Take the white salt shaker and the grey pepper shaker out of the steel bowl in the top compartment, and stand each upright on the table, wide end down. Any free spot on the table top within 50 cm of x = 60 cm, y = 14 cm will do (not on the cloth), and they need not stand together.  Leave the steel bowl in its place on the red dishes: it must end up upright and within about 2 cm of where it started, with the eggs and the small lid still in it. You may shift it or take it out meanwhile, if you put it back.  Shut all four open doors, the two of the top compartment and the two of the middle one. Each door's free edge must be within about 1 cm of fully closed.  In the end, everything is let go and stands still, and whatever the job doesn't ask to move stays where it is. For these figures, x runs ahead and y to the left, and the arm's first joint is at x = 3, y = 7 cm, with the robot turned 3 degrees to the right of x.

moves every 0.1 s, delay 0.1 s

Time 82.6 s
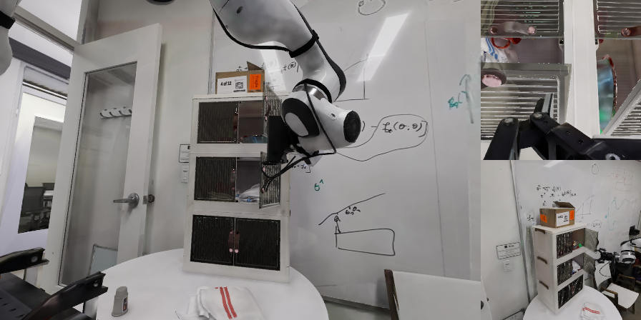C493 R521464436458499591501400499087e464406315

R453498550498498499500
R461497557498498499500
R469497563499498499500
R480496561500498499500
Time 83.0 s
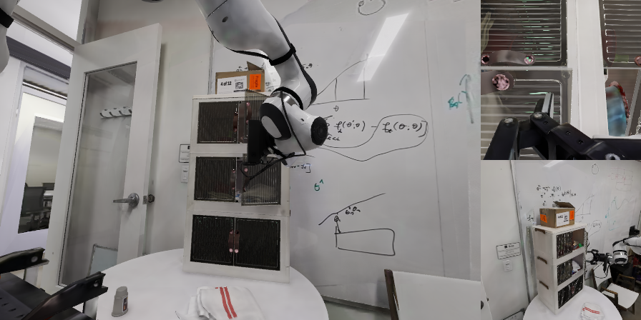C493 R507465446455500590501400501087e460403319

R490495559500498499500
R501495554
R509496551501499502500
R512498543
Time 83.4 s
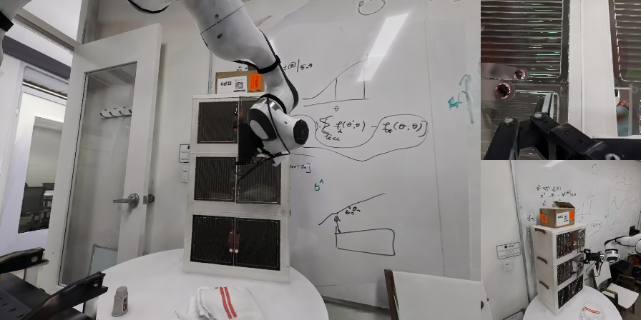C493 R498464461452503588498400502087e458405327

R514500538
R513502528
R513502521
R512501516
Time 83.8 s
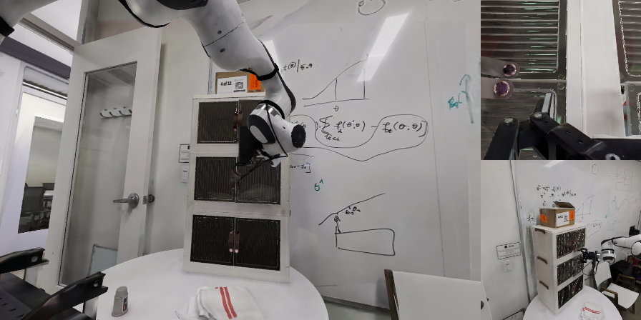C493 R498464468452501588499400501087e459409331

R511500514
R509500513
R508500513
R508498513
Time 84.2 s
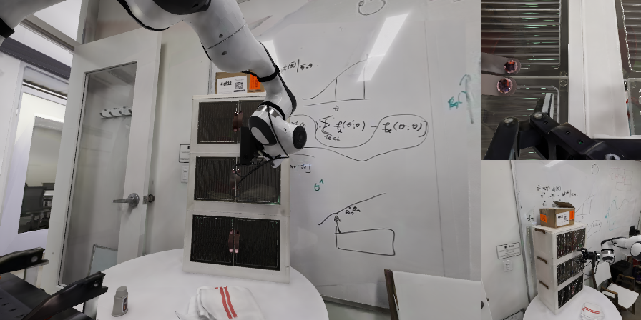C493 R499464469452501588500400502087e460411331

R508496510
R508493507
R507493503
R507493502
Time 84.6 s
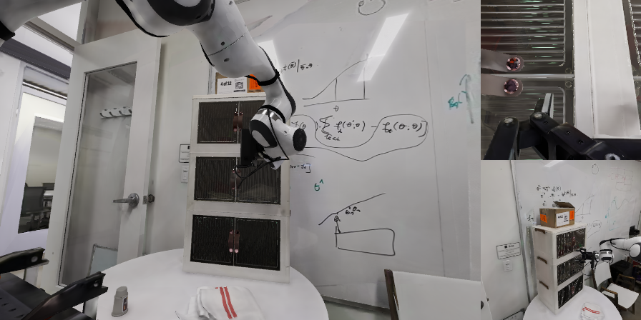C493 R500466472451502587500400502087e461414333

R506493502
R505493502
R504493502
R504493502
R504493502
R504493502
R504493502
R504493502
R504493502
R504493502
R504493502
R505492490
R506492479
R507491459
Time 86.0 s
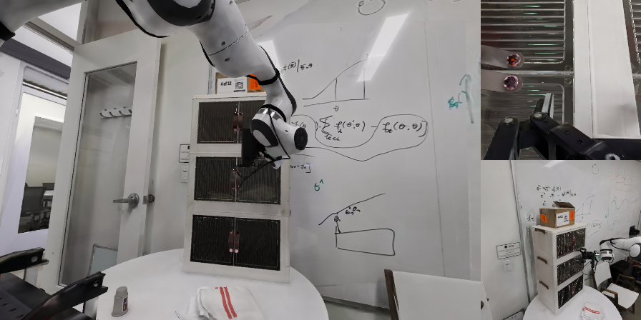C493 R501465471451502587500400502087e461414332

R506491442
R499491437
R493490439
R487491455
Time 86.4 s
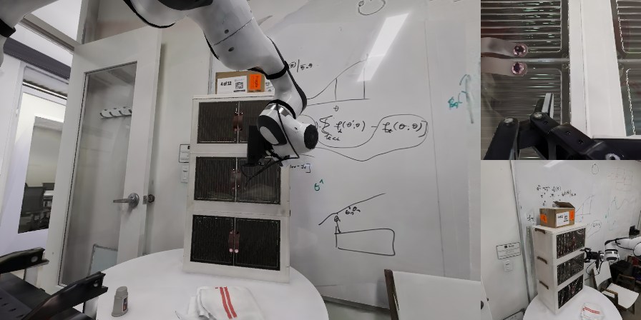C493 R507465461453501588502400502087e462412327

R482492470501498498500
R480493481501498497500
R480494486501498497500
R482494486501498498500
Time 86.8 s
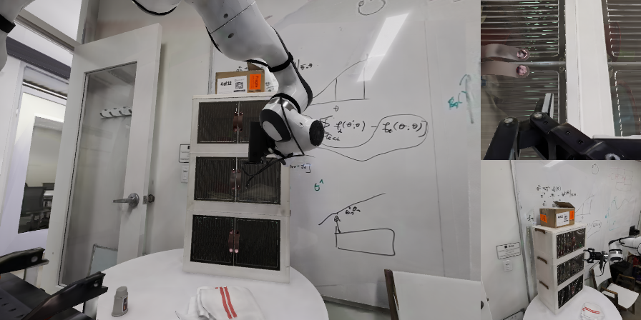C493 R507464455453501588502400502087e462408323

R485495485
R487495486
R489498488
R491501492
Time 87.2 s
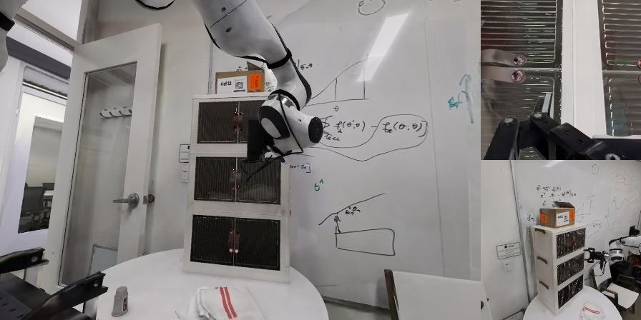C493 R505462453452501588499400501087e461406322

R493504497
R495505500
R498504502
R501502503
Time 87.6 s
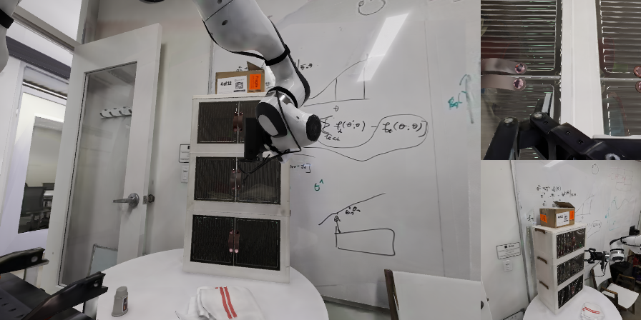C493 R503462451452501588500400501087e459403321

R502501503
R502500503
R502500503
R502499503
R503499503
R503499503
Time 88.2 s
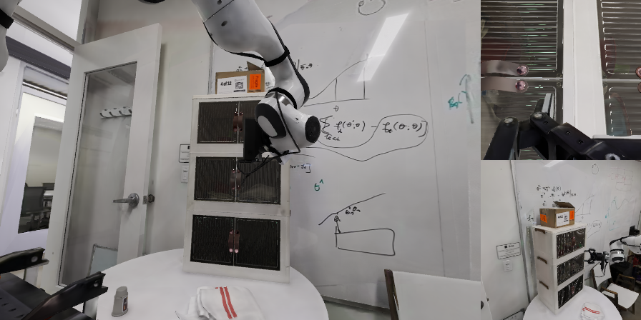C493 R502462451452501588500400501087e459403321

R503500502
R502501501
R502502501
R501502501
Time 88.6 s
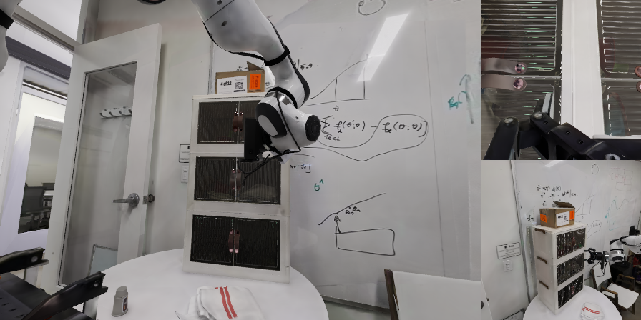C493 R503462451452501588500400501087e459403321

R501502501
hold
hold
hold
hold
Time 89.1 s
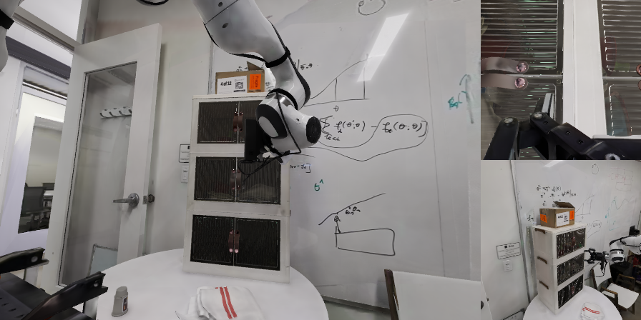C493 R503463452452501588500400501087e460404321

hold
hold
hold
hold
